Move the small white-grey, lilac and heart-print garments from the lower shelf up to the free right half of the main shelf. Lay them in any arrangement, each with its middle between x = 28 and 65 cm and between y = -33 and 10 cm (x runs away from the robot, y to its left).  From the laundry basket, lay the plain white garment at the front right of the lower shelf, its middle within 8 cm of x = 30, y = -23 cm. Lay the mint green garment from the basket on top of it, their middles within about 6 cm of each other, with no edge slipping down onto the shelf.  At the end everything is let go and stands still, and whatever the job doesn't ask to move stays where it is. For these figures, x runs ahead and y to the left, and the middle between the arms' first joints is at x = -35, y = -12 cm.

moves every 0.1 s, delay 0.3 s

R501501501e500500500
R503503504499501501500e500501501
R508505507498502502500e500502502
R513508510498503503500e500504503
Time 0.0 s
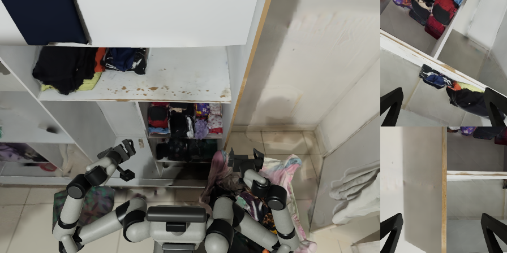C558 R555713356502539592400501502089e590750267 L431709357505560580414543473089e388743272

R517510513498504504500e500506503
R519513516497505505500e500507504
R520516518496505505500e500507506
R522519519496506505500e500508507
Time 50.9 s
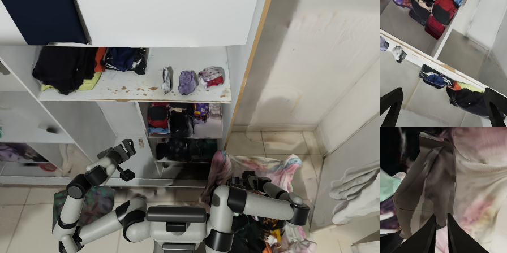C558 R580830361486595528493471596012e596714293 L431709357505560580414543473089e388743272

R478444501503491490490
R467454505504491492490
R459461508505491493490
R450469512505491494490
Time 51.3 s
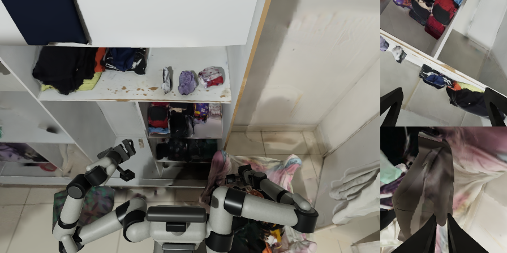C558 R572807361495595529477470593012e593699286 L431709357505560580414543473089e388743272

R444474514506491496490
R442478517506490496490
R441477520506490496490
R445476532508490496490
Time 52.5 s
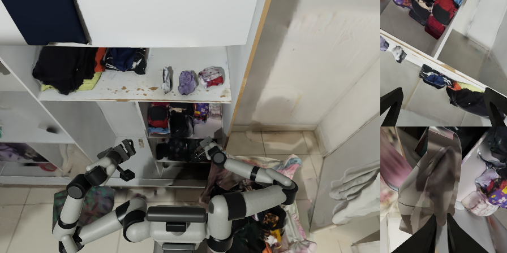C558 R525782396502587549441461571012e586711313 L431709357505560580414543473089e388743272

R499505558501497499490
R505508557501499499490
R505510557e473528526
R500517544501499501490e475528521
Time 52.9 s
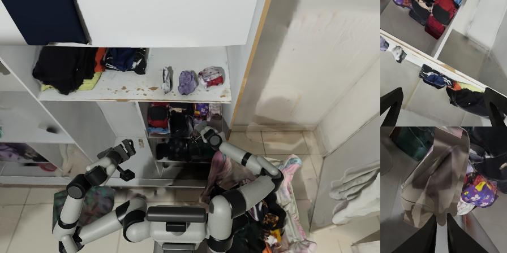C558 R521781421501584554434460564011e578719327 L431709357505560580414543473089e388743272

R499526530
R496535513
R495535506
R497531500
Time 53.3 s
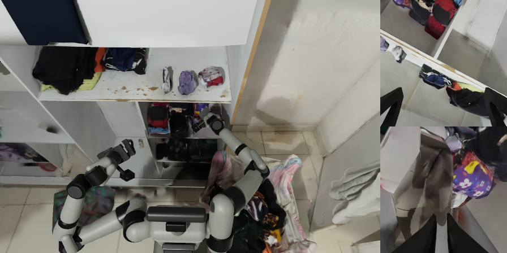C558 R526784442502583556435459564011e569727336 L431709357505560580414543473089e388743272

R496530496
R499529494
R500529492
R500527491
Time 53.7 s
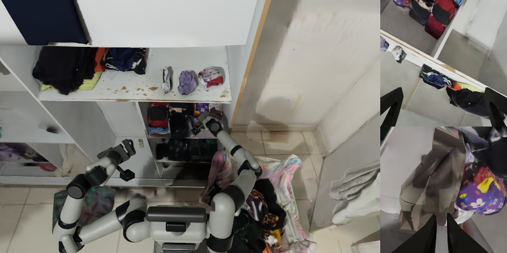C558 R525796445501583556434459563011e564733338 L431709357505560580414543473089e388743272

R500525492
R501523493e500516496
R501522493e500516496
R500520493
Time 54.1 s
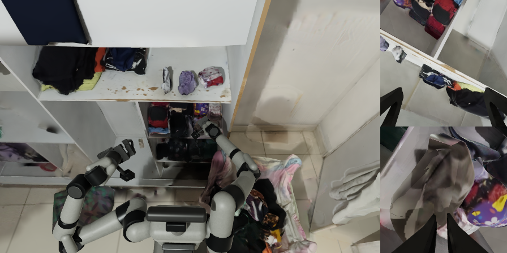C558 R525805442501583556434459563011e564738338 L431709357505560580414543473089e388743272

R498513496
R497508497500499500534
R497506497500499500534
R499504498500500500529
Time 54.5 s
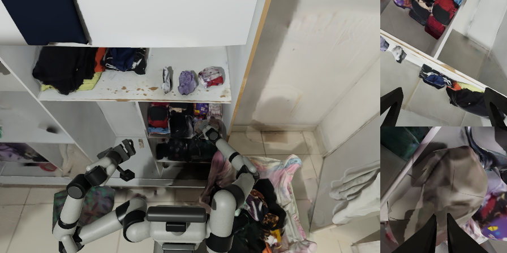C558 R526813440502583555434459563011e564742336 L431709357505560580414543473089e388743272

R499503499500500500509
R500503499
R499503499
R499502499
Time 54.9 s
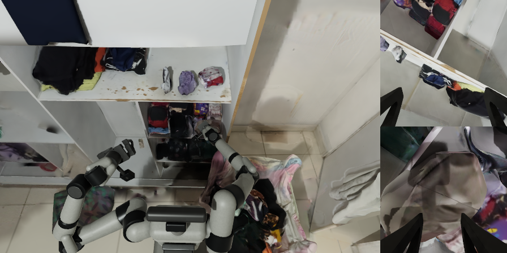C558 R525813440501583556434459563043e564743336 L431709357505560580414543473089e388743272

hold
hold
hold
hold
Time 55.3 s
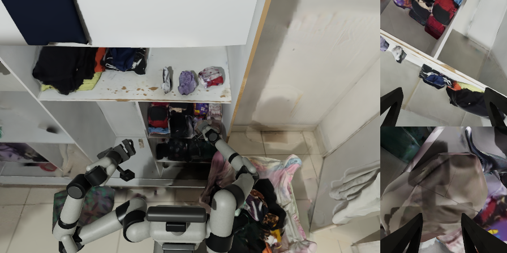C558 R525814440501583556434459563043e564743336 L431709357505560580414543473089e388743272

R499493498
R498485496
R497475488499500500500
R501468483498501499500
R504465472497501498500
R504466463496501498500
R508474452494499498500
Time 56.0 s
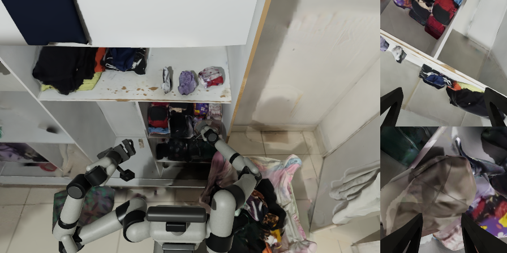C558 R522808436499583555434458562043e567740334 L431709357505560580414543473089e388743272

R513479448493498497500
R521489444492496496513e532477468
R525494443492494495513e530477465
R528503438490492495517
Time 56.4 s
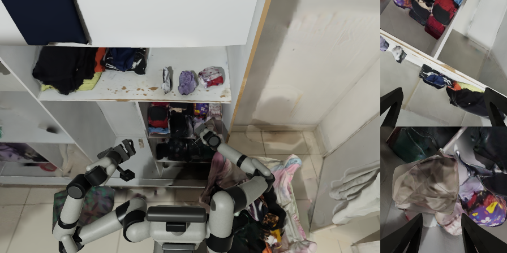C558 R520796420498586551432462562043e577731327 L431709357505560580414543473089e388743272

R530507434489491495511
R528508436491491495515
R528504442493492496510
R528509444493492496507
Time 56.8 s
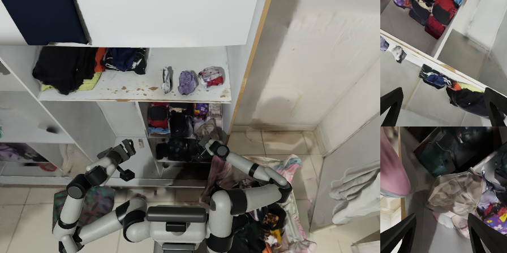C558 R527794397498592540423473558061e588721314 L431709357505560580414543473089e388743272

R531513446494492496500
R531518447494493496500
R531520446494494497500
R531523444493494497500
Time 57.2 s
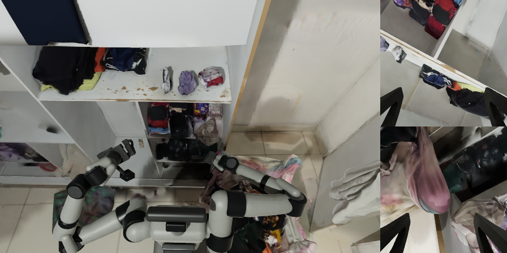C558 R536799373497595530415482550072e593710300 L431709357505560580414543473089e388743272

R532524443493494497500
R531523445494494497500
R529523445494494497500
R527526450494494497500
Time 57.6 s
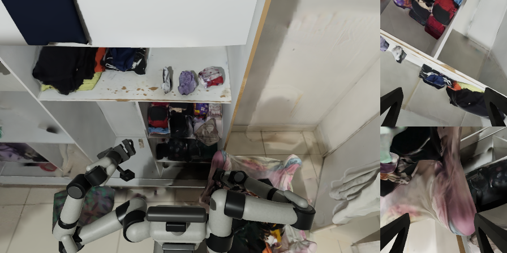C558 R545806354498597523410488542073e593703289 L431709357505560580414543473089e388743272

R525529454494495497500
R521535468495497498500
R514539479497498499500
R506538492
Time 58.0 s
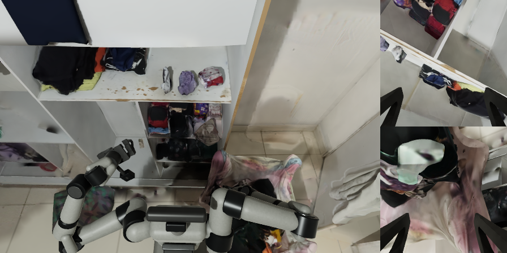C558 R556817331499599515406494533073e592699282 L431709357505560580414543473089e388743272

R499534497
R499523499
R499514501
R501506503
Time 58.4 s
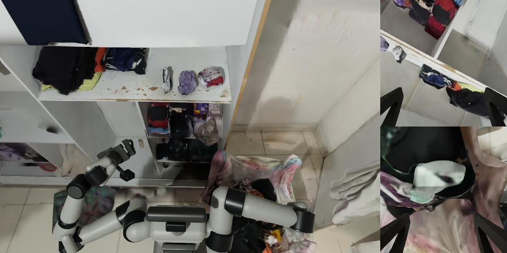C558 R561831323501599511405497530073e593705286 L431709357505560580414543473089e388743272

R502503502
R502500502
R502500502
R502500502
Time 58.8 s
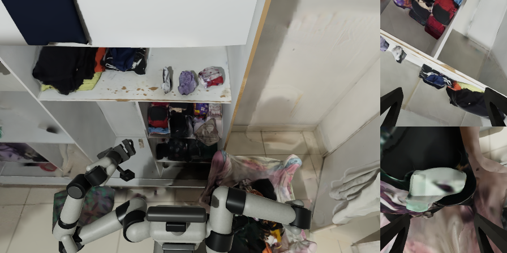C558 R561837323500599510405497530073e594711289 L431709357505560580414543473089e388743272

R502500502
R502500502
hold
hold
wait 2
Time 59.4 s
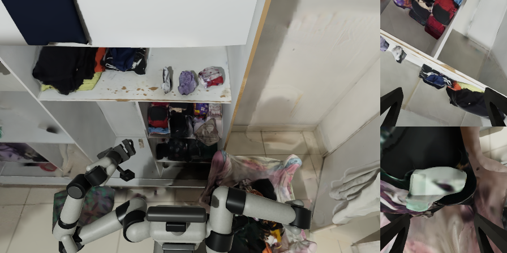C558 R561837323500599510405497530073e594711289 L431709357505560580414543473089e388743272

R503506502
R505512503499501499500
R508526505
R508536506
R508542506499501501500
R504541505
R500536503
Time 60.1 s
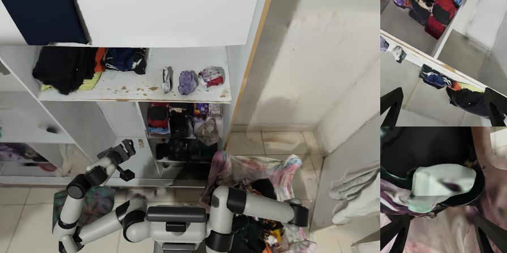C558 R565844326503599510405499531073e595716292 L431709357505560580414543473089e388743272

R498532502
R496523500
R495516500
R496513500
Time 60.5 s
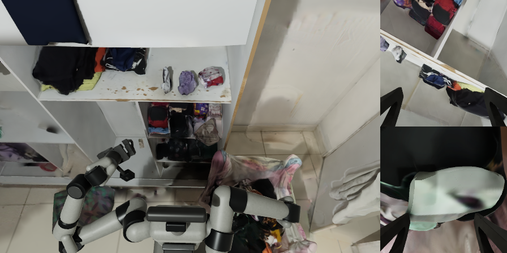C558 R569859328503599510405499532073e594729297 L431709357505560580414543473089e388743272

R496515499
R496513498
R496511497
R496507497499500501460
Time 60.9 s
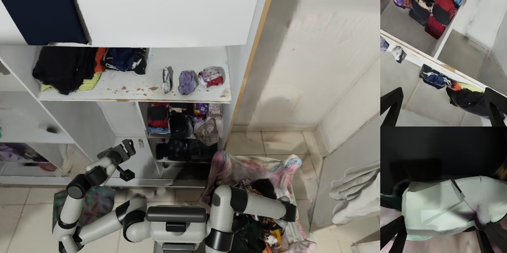C558 R569864329502599510405499532074e593735298 L431709357505560580414543473089e388743272

R496505497499500501460
R496505495499500501460
R498503493499500500460e500505497
R499502493499500500460
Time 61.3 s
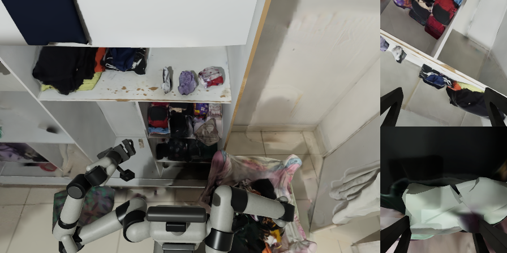C558 R568866331502599511405498532056e593737299 L431709357505560580414543473089e388743272

R498503491498500500460
R498502494498500500460
R498496492
R498489492
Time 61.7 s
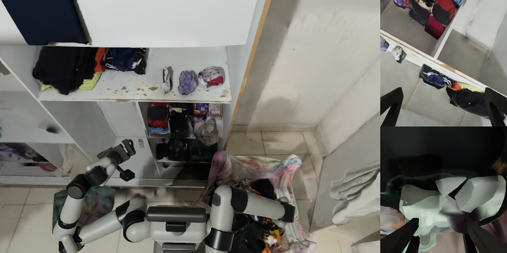C558 R568866331501599511406497533044e593737298 L431709357505560580414543473089e388743272

R499478493
R501470493
R504459496
R504452494
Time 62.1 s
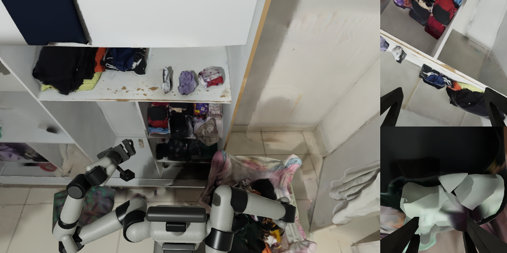C558 R567865330501599511405497533044e593736298 L431709357505560580414543473089e388743272

R504449494
R505449494
R505457495
R504464495
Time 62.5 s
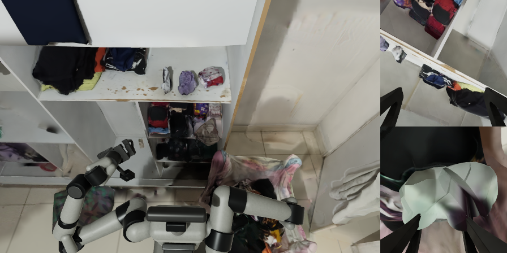C558 R566851328500599510405497532044e595723294 L431709357505560580414543473089e388743272

R503476496
R501484496
R501493497
R499497496
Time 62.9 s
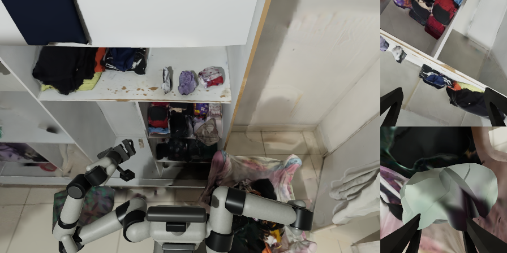C558 R567833326501599510405497532044e594707288 L431709357505560580414543473089e388743272

R500499497
R499499497
R500499497
R500499498
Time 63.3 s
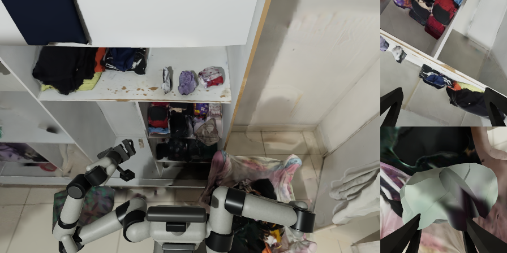C558 R567830326501599511405498532044e594705286 L431709357505560580414543473089e388743272

hold
hold
hold
hold
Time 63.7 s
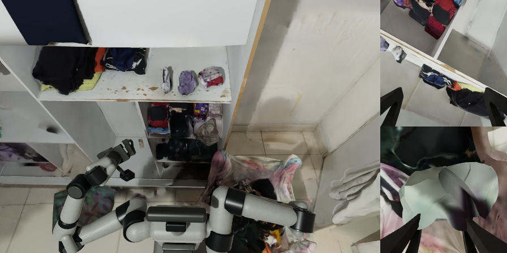C558 R568830326501600510405498533044e593704286 L431709357505560580414543473089e388743272

hold
hold
hold
hold
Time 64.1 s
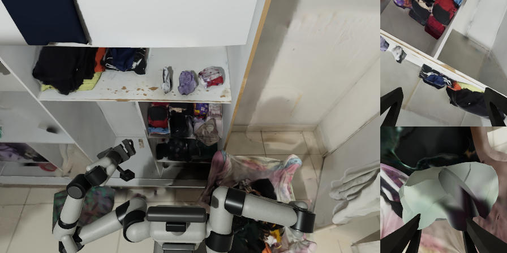C558 R567830326501600510405498532044e593704286 L431709357505560580414543473089e388743272

hold
hold
hold
hold
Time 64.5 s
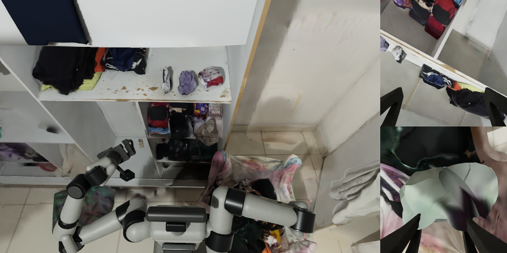C558 R567830326501600510405498532044e593704286 L431709357505560580414543473089e388743272

hold
hold
hold
hold
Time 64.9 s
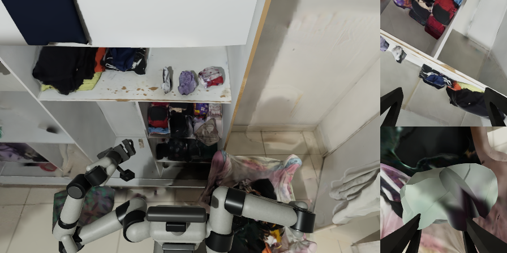C558 R567830326501600510405498532044e593704286 L431709357505560580414543473089e388743272

hold
hold
hold
hold
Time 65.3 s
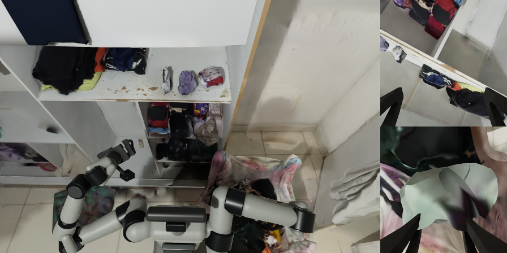C558 R567830326501600510405498532044e593704286 L431709357505560580414543473089e388743272

hold
hold
hold
hold
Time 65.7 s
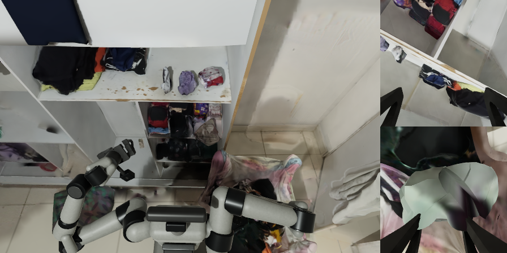C558 R567830326501600510405498532044e593704286 L431709357505560580414543473089e388743272

hold
hold
hold
hold
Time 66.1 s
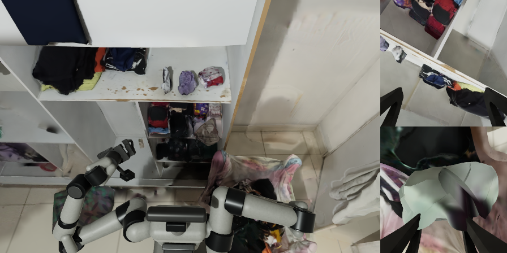C558 R567830326501600510405498532044e593704286 L431709357505560580414543473089e388743272

hold
hold
hold
hold
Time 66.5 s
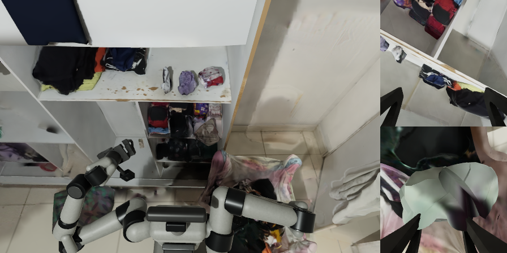C558 R567830326501600510405498532044e593704286 L431709357505560580414543473089e388743272

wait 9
R497493503501500500490
R494487507502501500490
R487472516504502501490
R484461522505503501490
R480451529507504501490
R479449532508505500490
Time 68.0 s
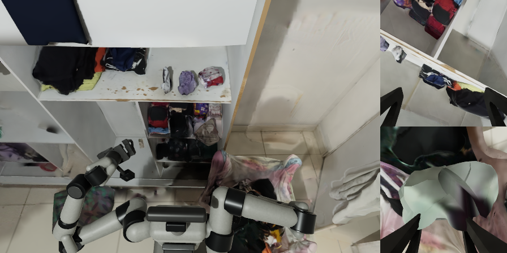C558 R565826327501599511406497533044e593702284 L431709357505560580414543473089e388743272

R476451540509505500490
R474456542508505500490
R472463547508505501490
R465467551509504502490
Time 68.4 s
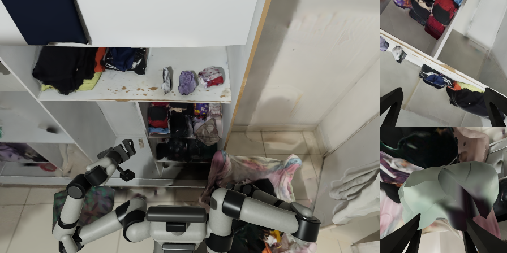C558 R556808337500598519408493539044e590695279 L431709357505560580414543473089e388743272

R464472552509504502490
R463474550508503502490
R465477553507503502490e496513541
R466478556507503501490e491512546
